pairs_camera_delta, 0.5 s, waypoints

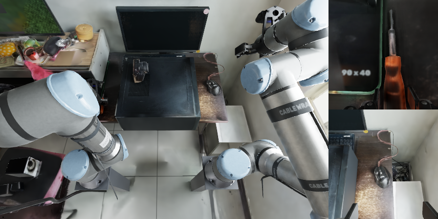R 340 -217 686, 1 0 100, 100 0 -1, 88. L -389 -24 1045, 0 29 96, 100 -4 2, 43. Camera 926, 0 -49 -87

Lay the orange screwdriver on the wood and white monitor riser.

L: position x=+0 y=+2 z=+6 rotation rx=+0.0 ry=+0.0 rz=+0.0 grip=-39
